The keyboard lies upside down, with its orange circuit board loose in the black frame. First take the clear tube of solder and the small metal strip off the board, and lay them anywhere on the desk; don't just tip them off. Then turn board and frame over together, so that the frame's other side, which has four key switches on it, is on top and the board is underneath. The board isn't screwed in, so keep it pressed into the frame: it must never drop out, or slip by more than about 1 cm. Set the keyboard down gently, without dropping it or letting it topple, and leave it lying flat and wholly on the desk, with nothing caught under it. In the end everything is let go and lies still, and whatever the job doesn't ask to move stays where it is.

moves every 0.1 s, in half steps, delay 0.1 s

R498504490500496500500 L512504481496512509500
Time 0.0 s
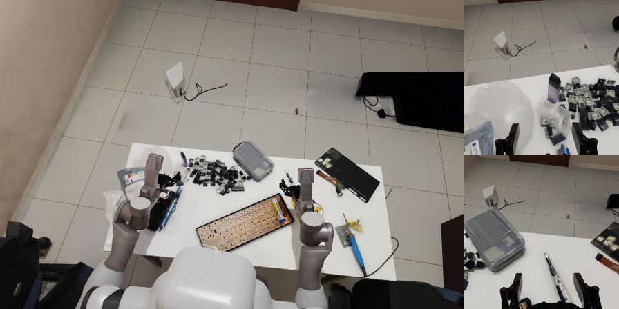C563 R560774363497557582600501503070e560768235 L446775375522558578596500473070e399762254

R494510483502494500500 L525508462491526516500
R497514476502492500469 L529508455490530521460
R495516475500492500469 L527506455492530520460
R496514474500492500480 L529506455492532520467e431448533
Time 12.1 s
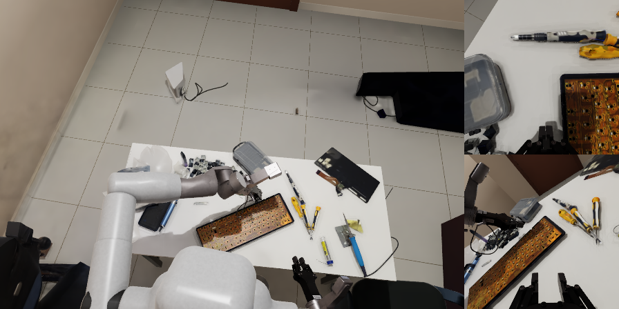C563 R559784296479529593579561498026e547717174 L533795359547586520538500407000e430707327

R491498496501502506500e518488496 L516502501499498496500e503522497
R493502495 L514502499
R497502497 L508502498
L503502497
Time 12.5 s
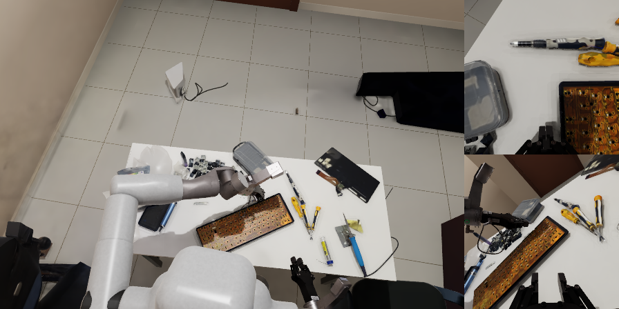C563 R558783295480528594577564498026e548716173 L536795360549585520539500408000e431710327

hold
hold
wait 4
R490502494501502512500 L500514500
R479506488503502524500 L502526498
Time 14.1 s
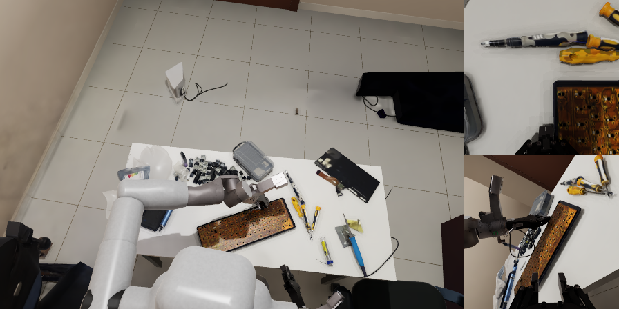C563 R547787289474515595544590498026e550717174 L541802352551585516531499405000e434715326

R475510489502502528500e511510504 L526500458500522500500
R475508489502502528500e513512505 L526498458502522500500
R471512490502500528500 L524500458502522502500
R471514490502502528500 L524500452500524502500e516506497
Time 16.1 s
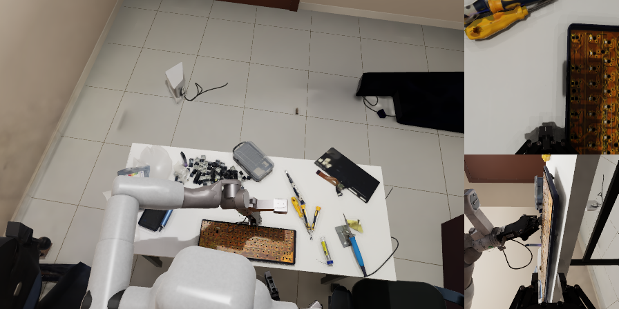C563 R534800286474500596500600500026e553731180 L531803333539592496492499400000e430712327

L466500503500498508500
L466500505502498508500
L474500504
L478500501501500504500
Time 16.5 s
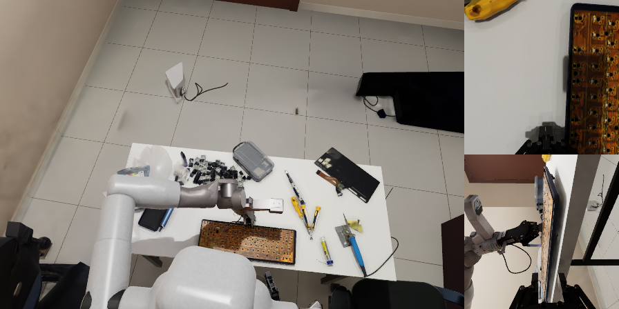C563 R534800287474500596500600500026e553731180 L526803334535594497493499400000e428710327

L480500502
L480498504501500504500
L480500504501500506500e498478502
Re510498500 L482500504e501476504
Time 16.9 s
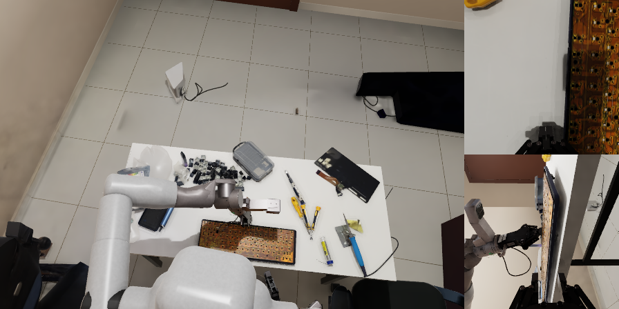C563 R534800287474500596500600500026e553731180 L522803334533594497494499400000e426709327

Re510498500 L488498503
L492498502
L495498503
L497500503
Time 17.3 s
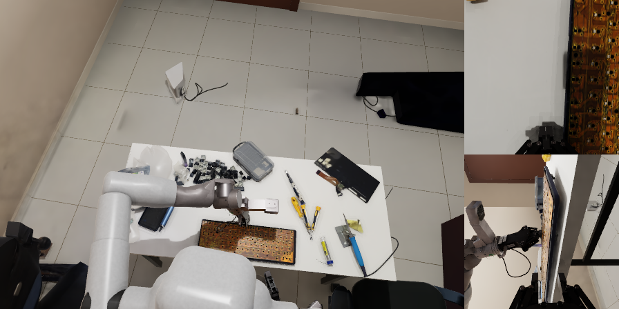C563 R534800287474500596500600500026e554731180 L521803334532595498493500400000e426707327

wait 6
R480502504500498500500
R461502510500496500500
R469500517 L491500498498506500500
R486498519 L483500496498512500500
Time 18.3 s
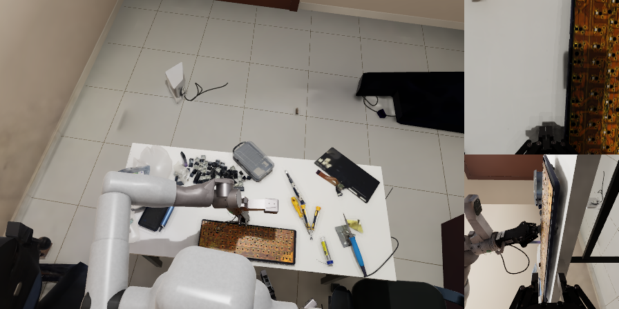C563 R530800288472500596500600500026e554732180 L520803334531595497492499400000e426706327

R495498513 L486500491500508502500
R497498505 L494500481
L501500467
L503500458
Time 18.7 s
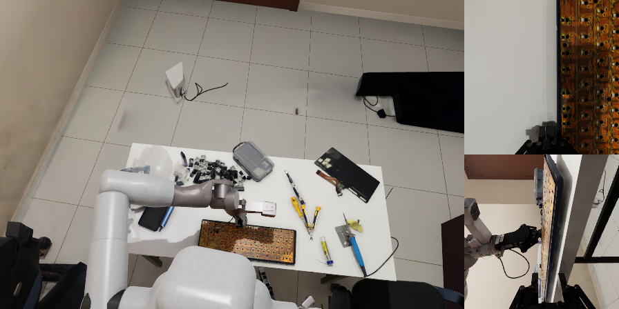C563 R529800290472500596500600500026e553733181 L518803332530595496488500401000e425705327

L506500450
L507502445e504506499
L507502445e506504501
L507502445
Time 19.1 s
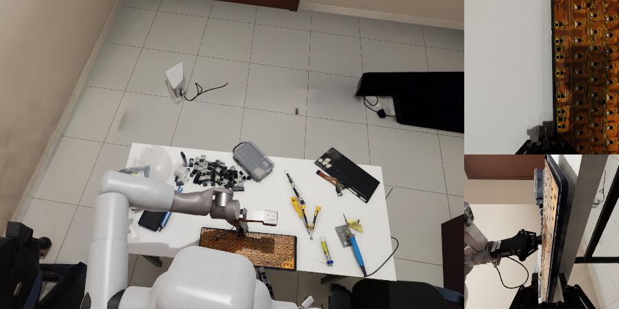C563 R529800290472500596500600500026e553733181 L519803323531595496489500401000e424707327

Re512498499 L506502454
Re512498499 L505502458
R498498500500500500473 L506498478e511486502
R500498500500500500473 L504494501e511472504
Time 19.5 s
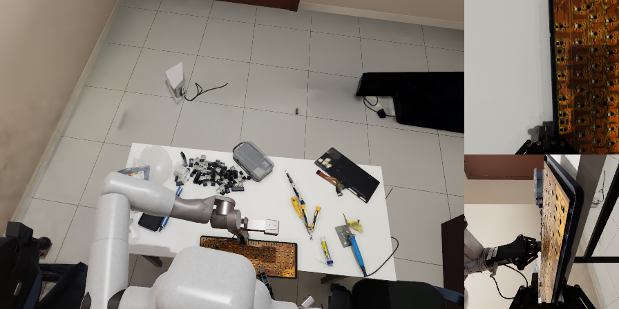C563 R529800290472500596500600500020e554733181 L519803316531595496488500401000e425708327

R500500500500500500485 L489478533
R500500500500500500493 L475466553
R500500500500500500493 L479472543
R500500500500500500493 L478470540
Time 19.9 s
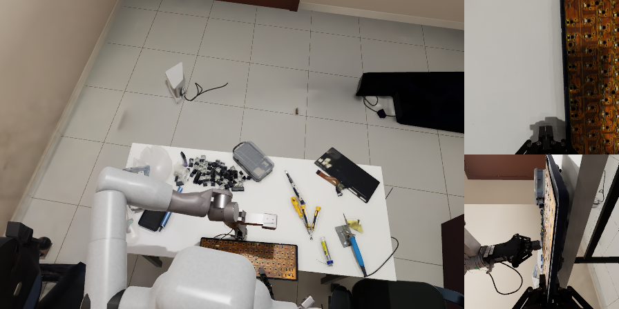C563 R529800290472500596500600500007e554733181 L517798321531595495487499401000e423701328

L472468539
L473466545
L483480526
L486484521
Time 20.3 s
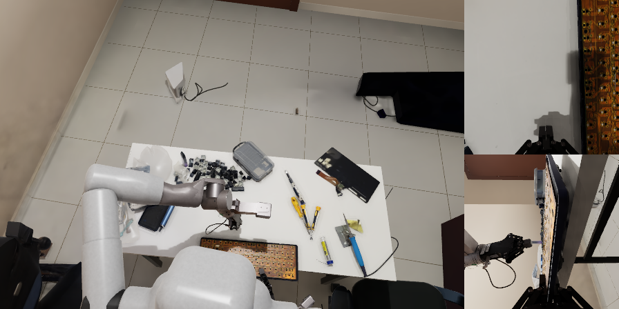C563 R529800290472500596500600500007e554733181 L512792328531595495488499401000e419695327

L486484519e491472496
L487482523e491470496
L488486521
L490488519
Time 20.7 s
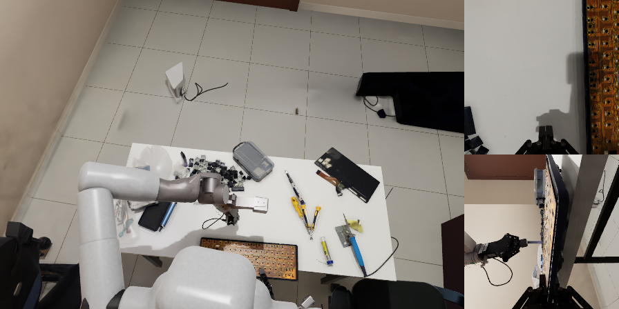C563 R529800290472500596500600500007e554733181 L510789332531595495487499401000e417690326

L491490514
L493492514
L493492514
L493490514
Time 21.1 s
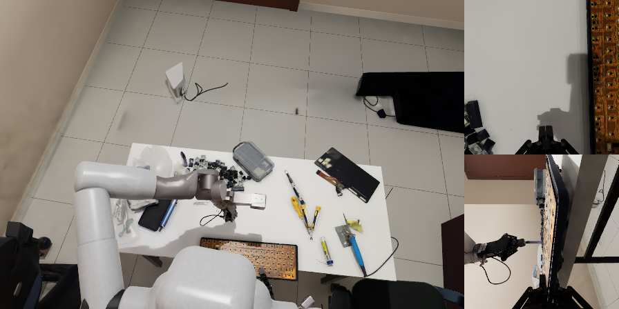C563 R529800290472500596500600500007e554733181 L508787334530595495487499401000e415688326

L494494511
L497498507
L499500504
hold
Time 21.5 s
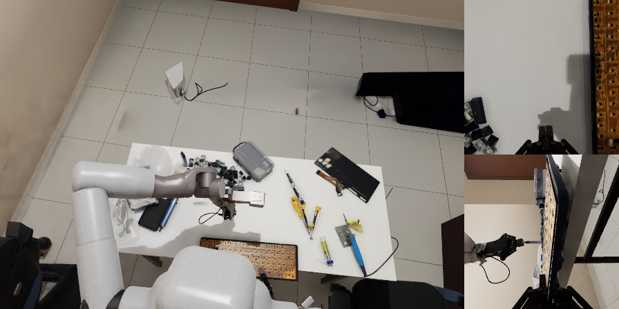C563 R529800290472500596500600500007e554733181 L507787335530595495487499401000e414687325

hold
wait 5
R502482502501500496494 L473494510
R503466505505500493494 L445488522
R503456505507500492494 L432484527
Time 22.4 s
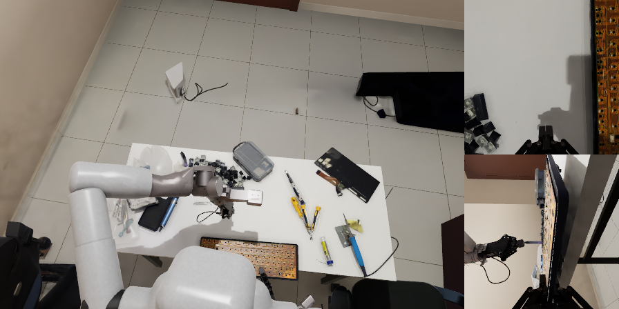C563 R529798291472500596502600501007e555732181 L504786337531595495487499401000e412686325

R502474502503500495494 L458490515
R505470505508500488494 L458492513
R506460511512500481494 L444490514
R508450517514500481494 L429486523e441494472
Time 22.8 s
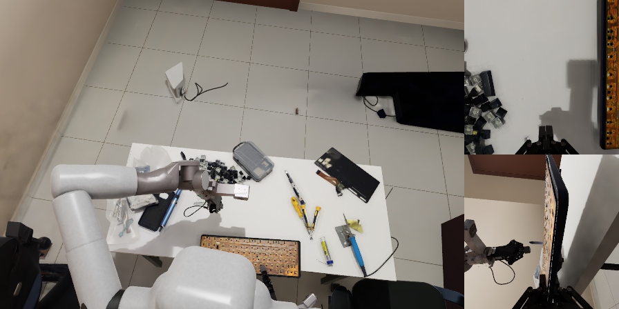C563 R529791292472497596510599506007e555729179 L493784341531595495487499401000e404683321

R504470509508500488494 L458490513e461502482
R506470509509502486494 L459492509500498498540
R506462511512502481494 L444492508500500498540
R508452517514502481494 L427492514500498500540
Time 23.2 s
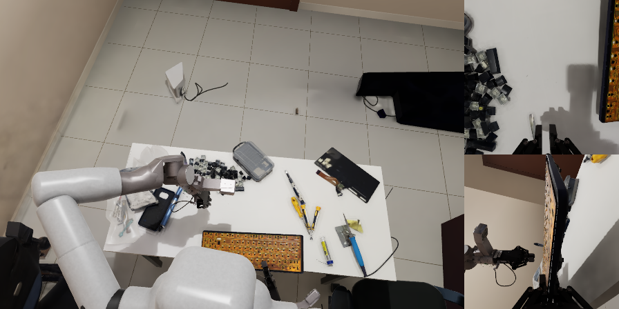C563 R530784294472493596522597514007e555728178 L482782344531595496487499401019e395682316

R506470509508500488494 L457496507500498500540
R506470509510502488494 L456496505500500500528
R506462511512502481494 L442494504500502500515
R508452517514502481494 L426494510
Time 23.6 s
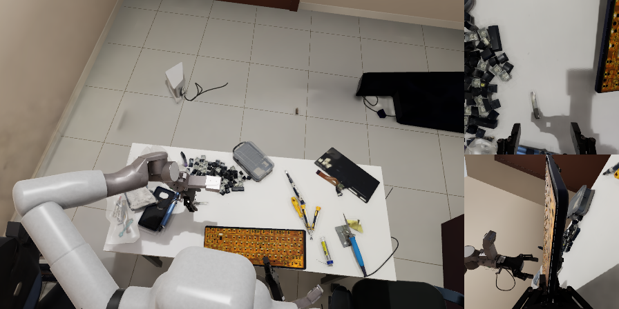C563 R531777297471489595533592521007e555727178 L471780346531595496487500401068e388681311

R506470509508502488494 L456496505e466514475
R504472509508502488494 L456496505e465520473
R504466511512502481494 L446496504
R507456515516502478494 L430496509
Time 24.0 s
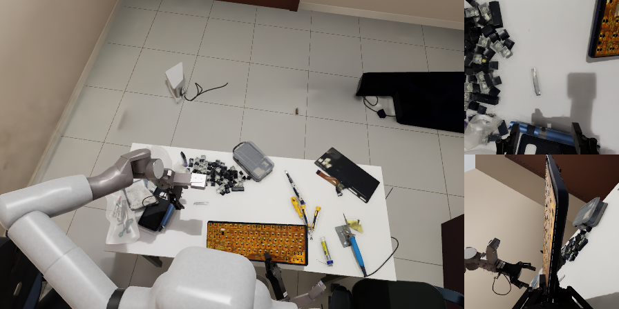C563 R532770299470485594543586527007e555726177 L459779348531595496487500401069e380682305

R506472509508502488494 L455496508
R506464511511504483494 L484498503e487514488
R507452515516504472494 Le493516497
R511442520522506469493 L503502497
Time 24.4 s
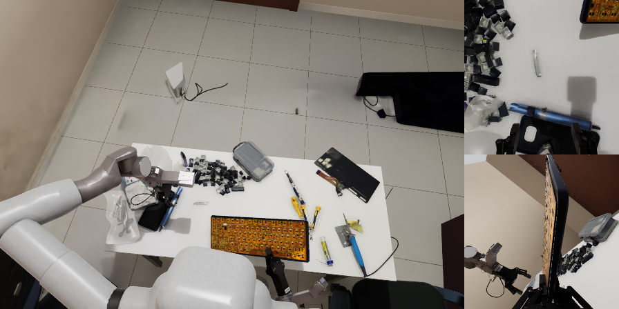C563 R532763302469481593555576534007e554726177 L452779349531595496488500401069e376683300

R511444520522506469493 L503502495
R508448519522506469493
R508450519521506467493
R508458517520508467493
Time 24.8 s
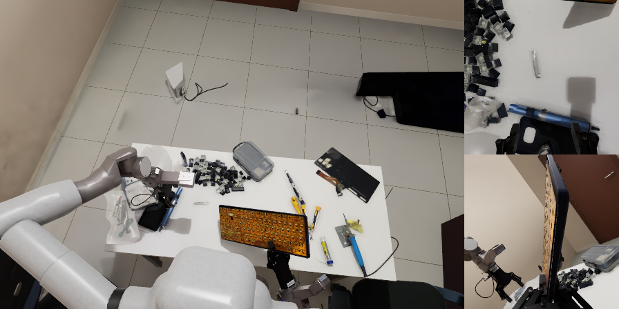C563 R533753305466475591572556542007e553727178 L452779349531595496488500401069e375684300

R507460515520508467493
R507466513520508467493e505512505
R506470511520508467493e508512507
R502478508520506467493
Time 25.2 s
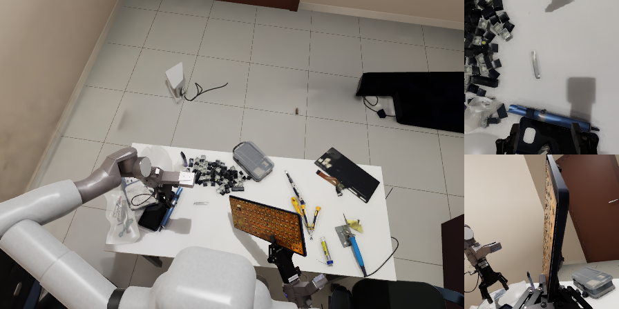C563 R534747308464472589585531544007e552729178 L452779349531595496488500401069e375684300

R502480508520508467493
R506486507518510468493
R505490505518510468493e497510505
R504494501518510468493e501508504
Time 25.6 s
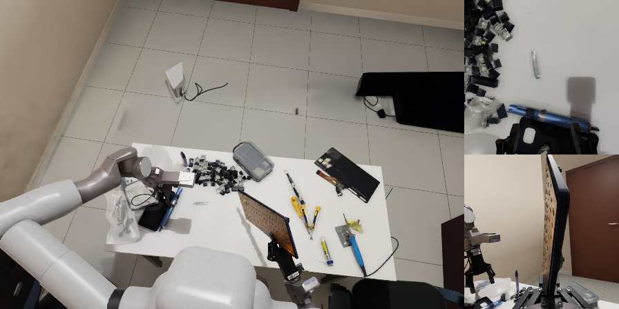C563 R534744309461470587591503542007e549731180 L452779349531595496488500401069e375684300

R498500498515508466493
R502506498515508466493
R503506497516510468493e480508504
R503514495513512466494e482504502
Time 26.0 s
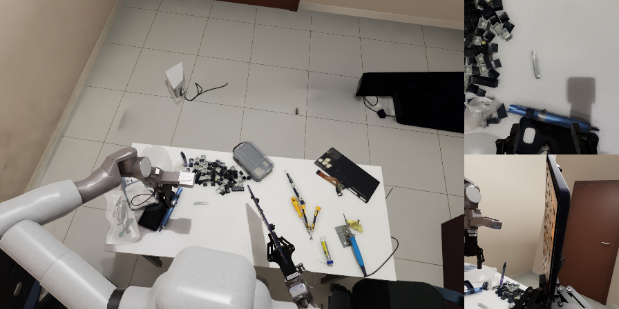C563 R533745308457471586590476536007e546733181 L452779349531595496488500401069e375684300

R500516492513510466493
R500522490513510466493
R502524489513510466493
R504528489513512466493e463504508
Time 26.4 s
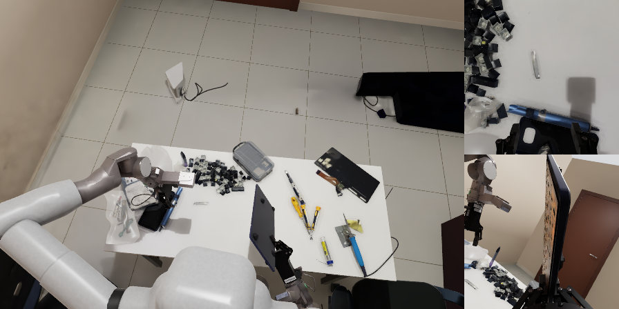C563 R531750306454474585582450529007e539734182 L452779349531595496488500401069e375684300

R503530487513512466493e461504510
R496534482511508467493
R501538485509510467493
R501542484509510467493
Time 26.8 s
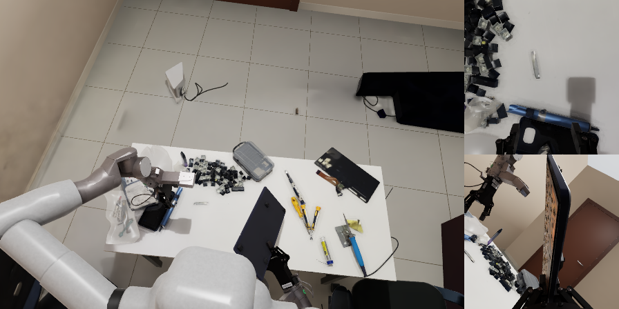C563 R530757303453479586567428519007e531735184 L452779349531595496488500401069e375684300

R495544478509508467493e501494496
R495554477509506465493
R495556477509506465493
R500558480509508467493e544492484
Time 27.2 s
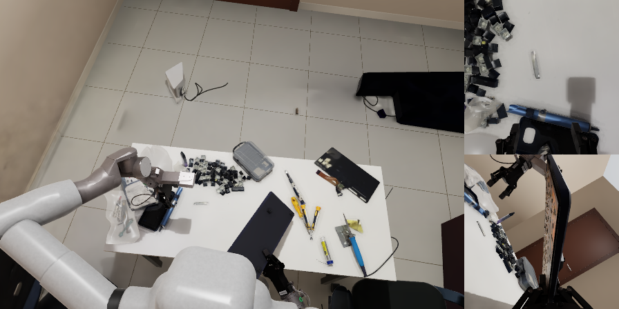C563 R528768299452486587545412511007e530734184 L452779349531595496488500401069e375684300

R495562478509506467494e575488476
R487542478502498481493
R489540480502500483493
R493552479508504472493e550496493
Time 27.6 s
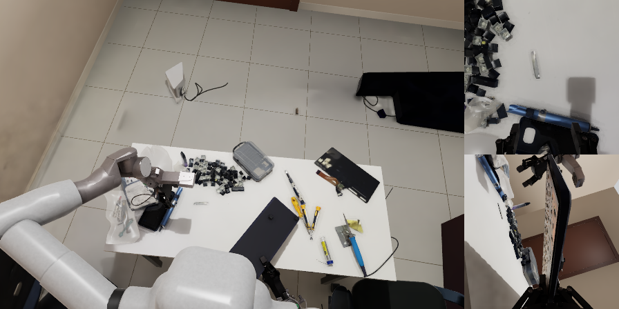C563 R527779295453492588527404505007e539733181 L452779349531595496488500401069e375684300

R494542483504502481494e558494492
R489540480502498483494
R492548481505500476494
R494548483504500479494e529506504
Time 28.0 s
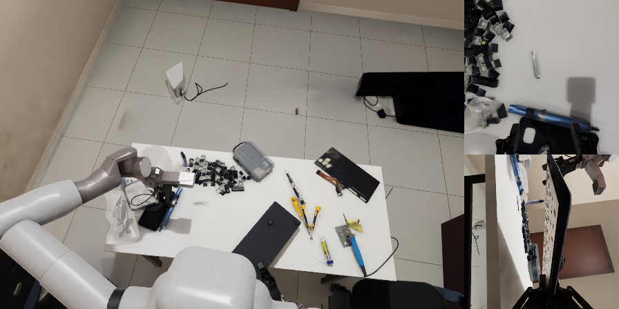C563 R526789292453497588509400502007e546733181 L452779349531595496488500401069e375684300

R498534492504502489494e536508507
R495530495503500493494
R495524497
R500516498
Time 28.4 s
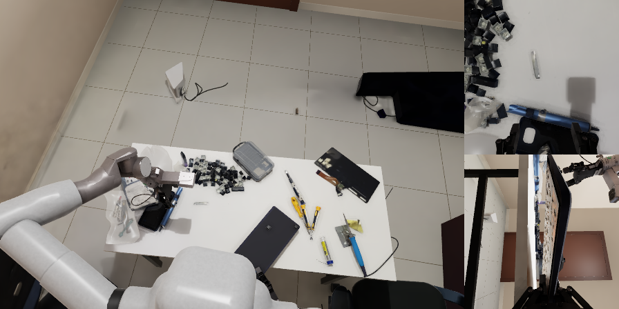C563 R525797290453500588501400501007e550735182 L452779349531595496488500401069e375684300

R502512500e520508506
R500512502e524508507
R498512500
R500506500
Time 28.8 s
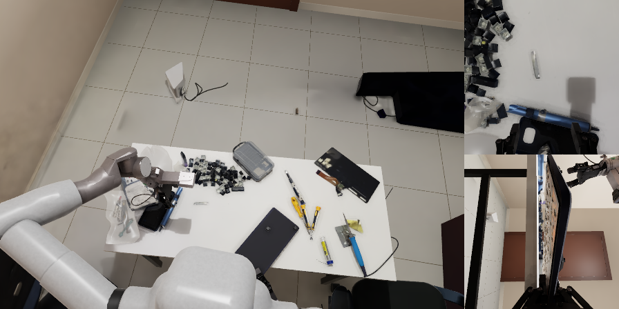C563 R525801290453500588500400501007e553737183 L452779349531595496488500401069e375684300

R502504502
R502508500
R500508500502500498524
R500506500500500498524
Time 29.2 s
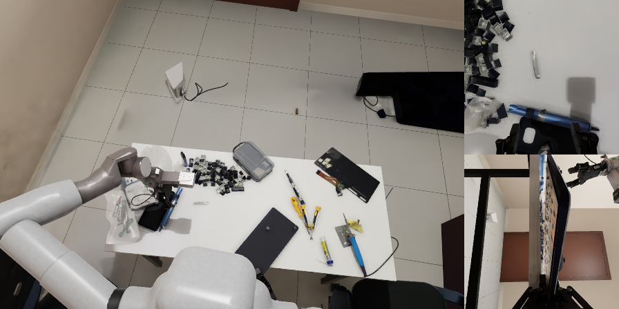C563 R525802290453499588500400500009e553738184 L452779349531595496488500401069e375684300

R502502500500500500518e511500502
Re512498499
hold
hold
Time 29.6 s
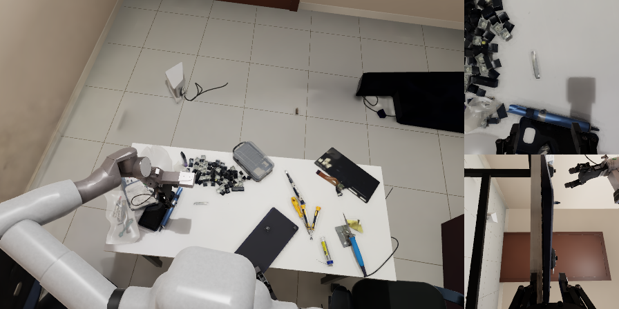C563 R525802290453499588500400499029e554739185 L452779349531595496488500401069e375684300

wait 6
R509500477
R521502455
R531508442
R531508444
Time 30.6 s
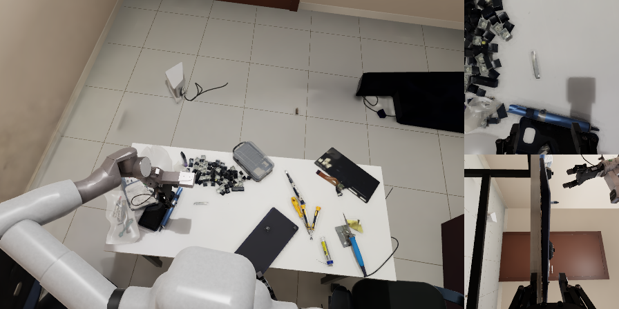C563 R528802285453499588501400499029e556737183 L452779349531595496488500401069e375684300

R519506465476500540470
R507504486454500582470e542492503
R497500497451498594483e541498508
R491502496451494594500
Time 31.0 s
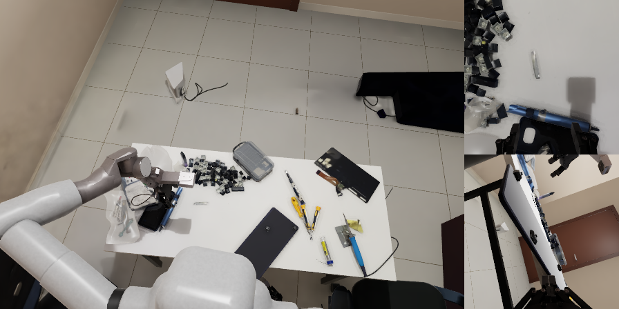C563 R532803279455500589539410519000e561734183 L452779349531595496488500401069e375684300

R494500499451496594500
R496498499451498594500
R481498488457492565500e614478535
R464500475459482539500e627464538
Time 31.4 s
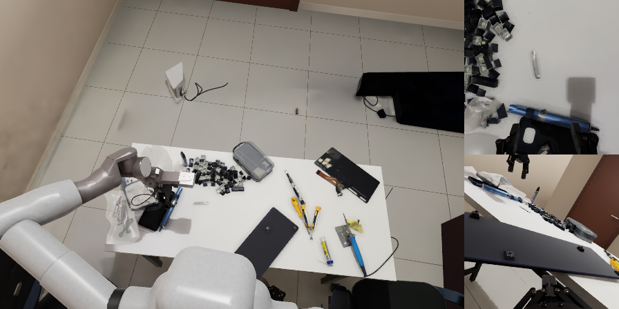C563 R532803280455501589582460541000e569733185 L452779349531595496488500401069e375684300

R451502463466474522500
R454500465469478517500
R458500476470484515500
R455496483475484516500
